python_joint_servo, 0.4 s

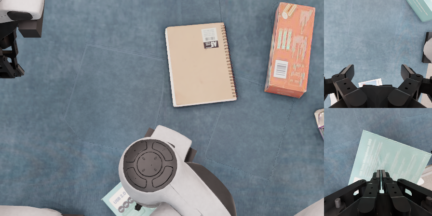R joints 44 -39 34 -176 30 139 27, 108 6 150, 1 0 -100, -42 -91 -1, 3. L joints 1 -41 0 -153 -1 112 44, 328 246 318, -1 -1 -100, -100 -2 1, 85. Camera 14 -13 1020, 29 1 -96, 3 -100 0
right.servo_j([0.762, -0.674, 0.588, -3.065, 0.526, 2.418, 0.477])
right.gripper.move(0.003)
left.servo_j([0.011, -0.712, -0.001, -2.671, -0.020, 1.946, 0.770])
left.gripper.move(0.085)

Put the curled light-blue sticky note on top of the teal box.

right.servo_j([0.780, -0.578, 0.622, -3.063, 0.561, 2.500, 0.513])
right.gripper.move(0.000)
